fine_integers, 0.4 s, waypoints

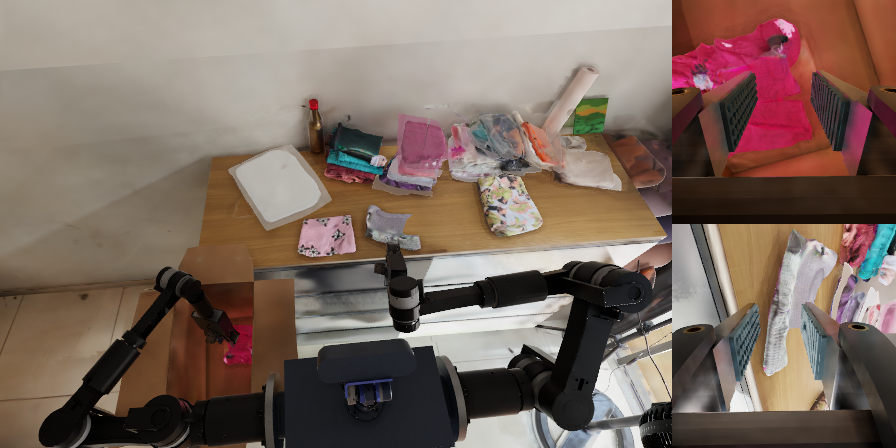R 417 -142 372, 79 -10 -60, 59 -8 80, 31. L 273 407 104, -14 -2 -99, 35 93 -6, 39. Camera -86 49 1345, 54 -3 -84, -9 -100 -2
41686,-14223,37200,17541,15362,7727,3136,27300,40744,10444,-5457,-29580,605,3944

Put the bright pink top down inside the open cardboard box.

41690,-14223,37199,17535,15367,7725,3362,27026,41943,7658,-11244,-27671,1489,4211
